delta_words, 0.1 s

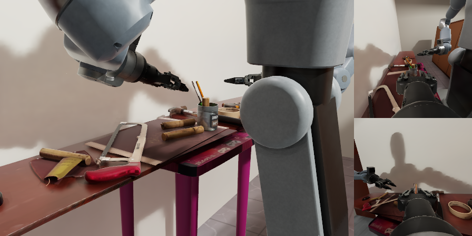R 158 141 1054, -96 6 29, 29 17 94, 16. L 9 147 942, 60 37 71, 75 5 -66, 41. Camera 296, 0 24 97, 100 0 0

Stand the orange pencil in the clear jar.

R left 1 up 2 near 1 tipaway 0 close 1 L right 0 open 1
